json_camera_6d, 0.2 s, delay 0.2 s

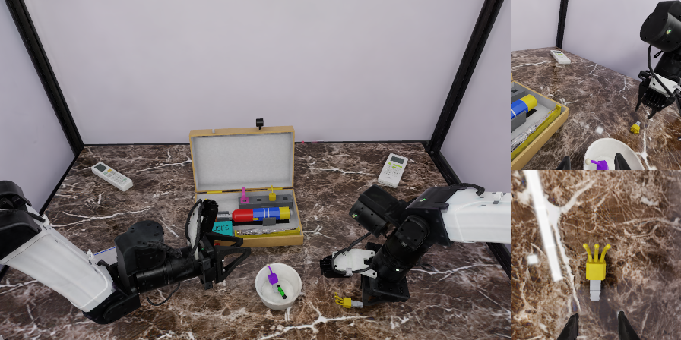R 217 239 665, -17 73 66, 15 -65 75, 30. L -27 149 659, 91 -18 38, 42 32 -85, 35. Camera 663, -1 -76 -65
{"right": {"position": [0.217, 0.239, 0.665], "rotation": [-0.973, -0.230, -0.001, 0.152, -0.646, 0.748], "gripper": 0.030}, "left": {"position": [-0.027, 0.149, 0.659], "rotation": [-0.026, -0.930, -0.368, 0.421, 0.324, -0.847], "gripper": 0.035}}

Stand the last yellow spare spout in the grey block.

{"right": {"position": [0.213, 0.248, 0.672], "rotation": [-0.973, -0.231, 0.018, 0.166, -0.639, 0.751], "gripper": 0.029}, "left": {"position": [-0.027, 0.149, 0.659], "rotation": [-0.024, -0.930, -0.367, 0.421, 0.323, -0.847], "gripper": 0.034}}
